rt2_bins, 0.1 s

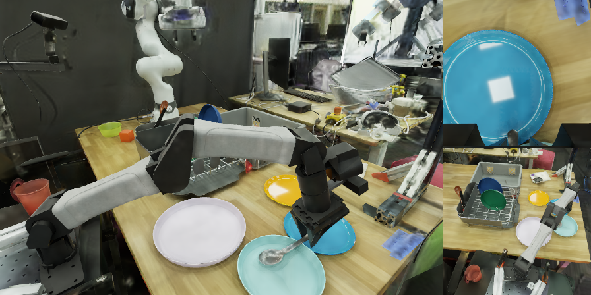R 483 -276 36, 32 -8 -94, -25 -97 0, 30. Camera 75 -520 487, 52 74 -42, 81 -58 -4

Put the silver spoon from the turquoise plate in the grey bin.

0 128 128 128 128 128 128 152
